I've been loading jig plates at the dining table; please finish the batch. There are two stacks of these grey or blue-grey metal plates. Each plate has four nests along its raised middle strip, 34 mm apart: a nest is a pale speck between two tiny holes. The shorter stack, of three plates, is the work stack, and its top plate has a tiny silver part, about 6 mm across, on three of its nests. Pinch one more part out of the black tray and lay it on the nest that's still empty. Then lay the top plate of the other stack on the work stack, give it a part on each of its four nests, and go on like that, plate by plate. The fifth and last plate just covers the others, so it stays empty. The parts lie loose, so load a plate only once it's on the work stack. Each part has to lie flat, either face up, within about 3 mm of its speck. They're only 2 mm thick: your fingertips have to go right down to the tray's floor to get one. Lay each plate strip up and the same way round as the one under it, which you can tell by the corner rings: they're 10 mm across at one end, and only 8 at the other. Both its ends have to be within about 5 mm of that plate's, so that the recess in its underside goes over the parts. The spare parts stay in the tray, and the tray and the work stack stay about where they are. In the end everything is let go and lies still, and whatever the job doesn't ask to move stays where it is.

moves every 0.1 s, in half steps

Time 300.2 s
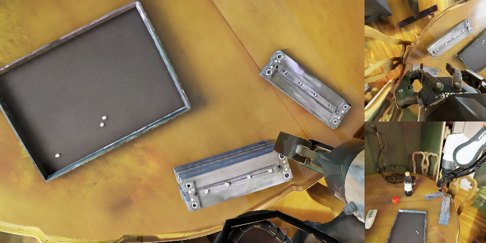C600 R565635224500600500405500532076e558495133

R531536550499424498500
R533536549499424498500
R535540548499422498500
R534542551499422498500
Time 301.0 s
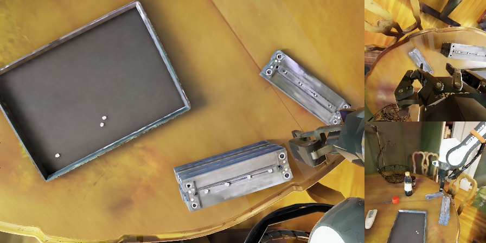C600 R572642232500600499409499458076e565501143

R533568554502424499500
R532576556502424499500
R529604555502428499500
R526628554504434500500
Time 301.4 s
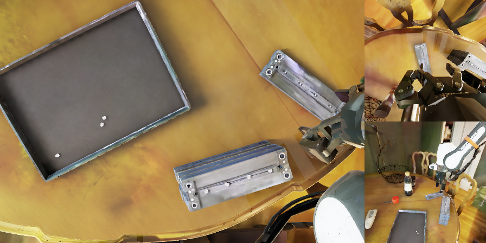C600 R576650236500600498431499428076e569507149

R519612546504456500500
R510588541504474500500
R508564540504488500500
R508548540504492498500
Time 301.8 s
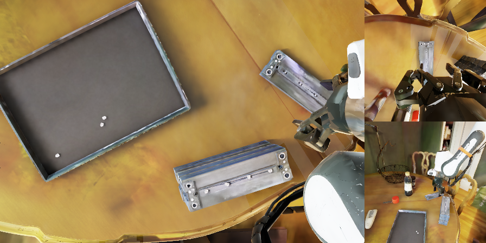C600 R578661239499600498441498419076e574514156

R509540537506496498500
R507540534506496498500
R506538526
R505534522
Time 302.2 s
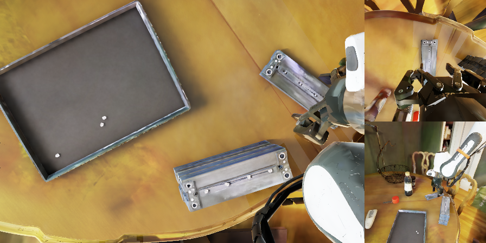C600 R578663241499600498442498419076e575516158

R504530520
R506526519
R506524519
R504522516
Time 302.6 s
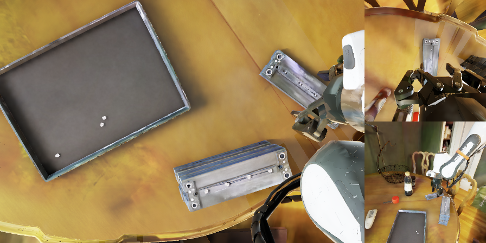C600 R578664242500600500443500418076e575518159

R505518511
R502510506
R502502504
hold
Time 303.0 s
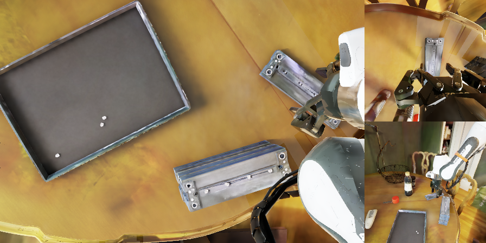C600 R579667244500600500444500417076e576520161

R497494499
R498494496
R500496496
R502496495
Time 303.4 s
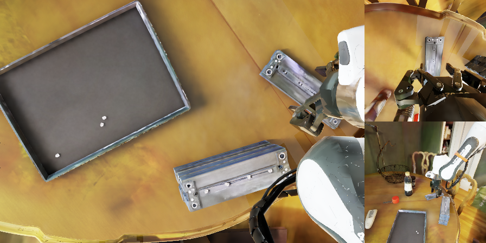C600 R578667244500600501443501418076e575520161

R502496495
R500496496
R500496496
R500496496
R500496496
R500496496
R500496494
R500496494
R500498494
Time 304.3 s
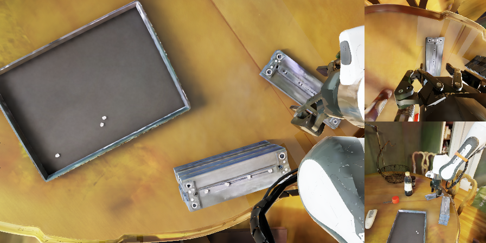C600 R579666244500600501443501418076e575520161

R500498494
R498500494
R498500496
hold
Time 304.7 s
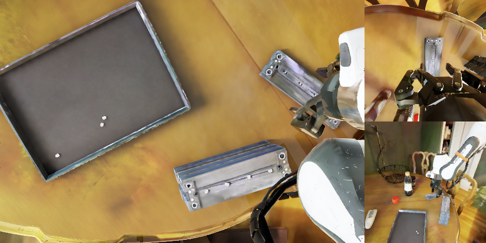C600 R579666244500600501443501418076e575519160

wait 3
R503504501
R505510502
R508512503500498500490
R508514503500498500490
R506514504500498500493
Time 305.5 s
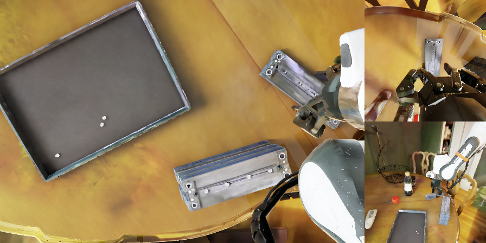C600 R579666243501600500443501418066e575519160

R504514505
R502514506
R502514506
R500514506
R500512506
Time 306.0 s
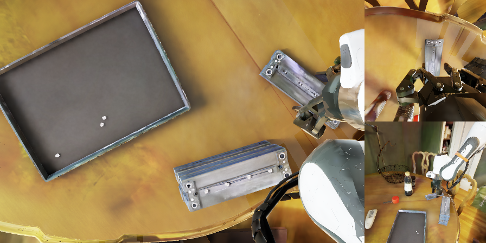C600 R579667243501600500443501418066e575519161

R500510506
R502508510
R502504510
R502502510
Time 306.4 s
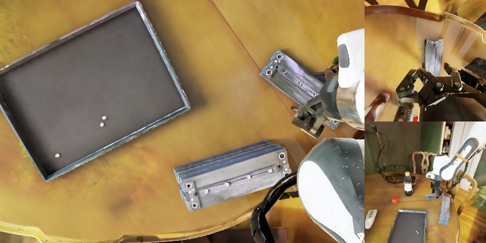C600 R579668243501600500443500418066e576520161

R501500508
R500500506
hold
hold
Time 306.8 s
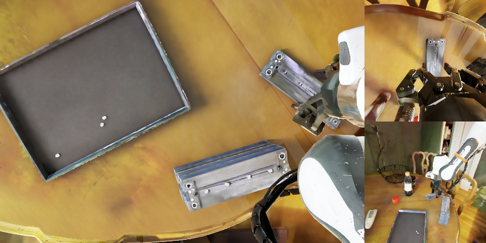C600 R580668244501600500443501418066e576521162

hold
R499500498500500500464
R499500498500500500464
R499500498500500500468
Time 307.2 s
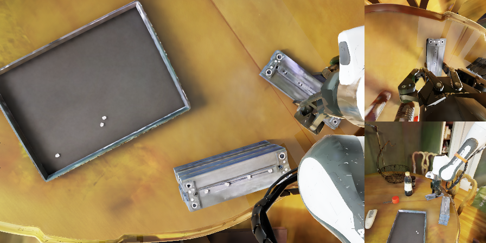C600 R580668244501600500444501417053e576521161

R499500498500500500477
R499500498500500500477
R499500498500500500477
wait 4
R499490498
R499480498
R499462498
R499444498
R499440498
R500442494
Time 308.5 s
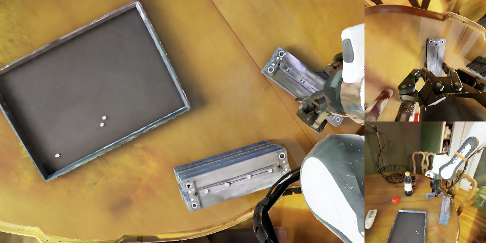C600 R580665246501600502444502417053e575519160

R491410482496514502490
R482376471497528503490
R469366456497550503490
R460366445496566502490
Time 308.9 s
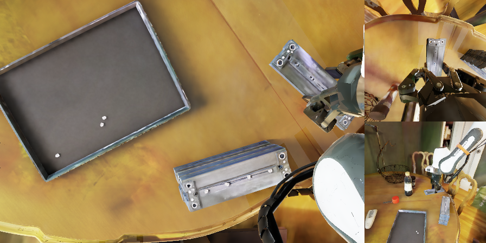C600 R578654246500600502434501425053e573513155

R454388435496574500490
R448410431496578500490
R446430431496580500490
R449442432496582500490
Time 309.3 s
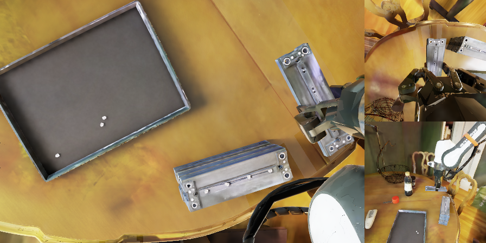C600 R572644240500600501412501453053e567505147

R453450433496582500490
R456452436498584501490
R456456436498584501490
R455456438500584500490
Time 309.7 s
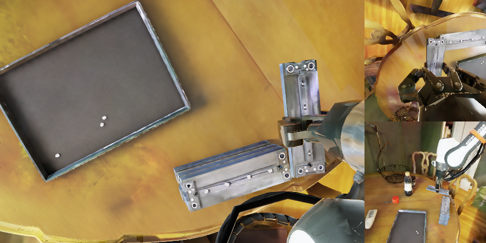C600 R565641233500600500400500490053e562501142

R456460440500582500490
R455462443500582500490
R454466445500582500490
R454470445502584499490
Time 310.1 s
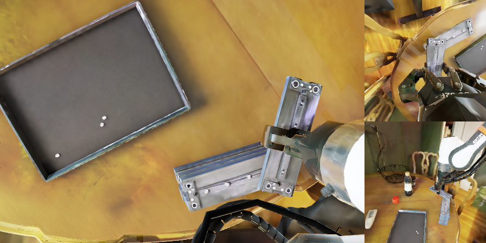C600 R559639227500600499404501529053e558498137

R454474445502584499490
R454476445502584499490
R456478447502582499490
R456478447502582499490
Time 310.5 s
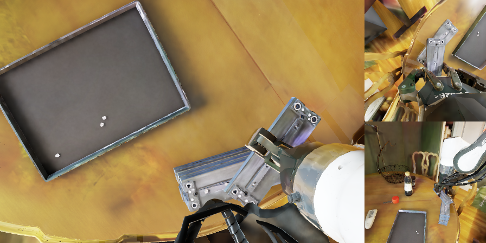C600 R553639221501600498422502563053e556496134

R457482448503582501490
R457484448503584501490
R457494448503584501490
R455502449502582499490
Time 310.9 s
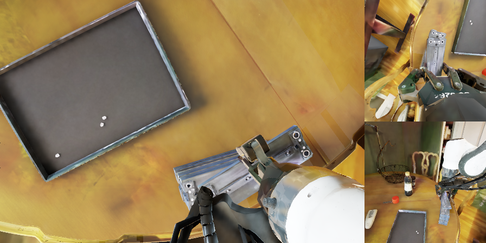C600 R547640215500600499452501588053e554494131

R466502460502560499490
R480500472502538499490
R491498484502520499490
R499500492502512499490
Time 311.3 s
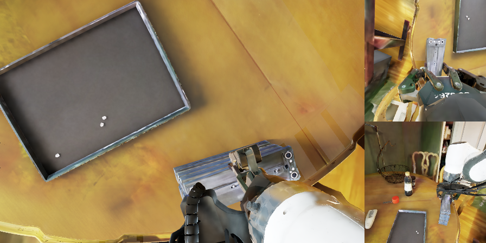C600 R543643211500600499468501595053e553494131

R500504494502510499490
R500508496502508499490
R500510496500506500490
R500510496
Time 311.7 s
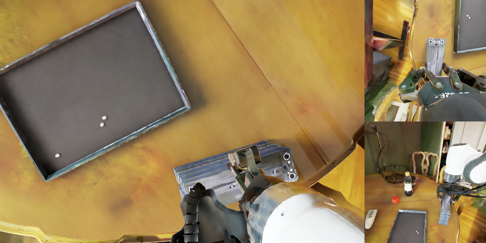C600 R543644211499600499469501595053e553495132

R501506497
hold
hold
R502496499
R502496499
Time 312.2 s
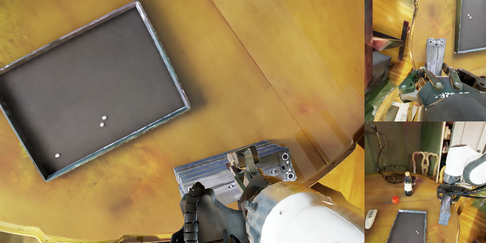C600 R543645211499600499470501595053e553495133

R502496499
hold
hold
hold
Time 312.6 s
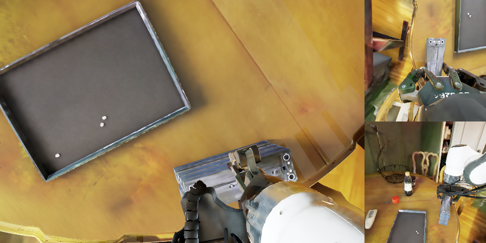C600 R544645211500600499471501596053e553495133

hold
hold
hold
hold
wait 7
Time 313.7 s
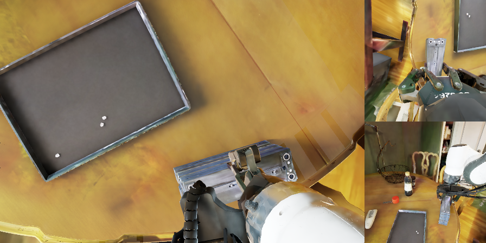C600 R543645211500600500471500596053e553495132

hold
R500500496
R500500496
hold
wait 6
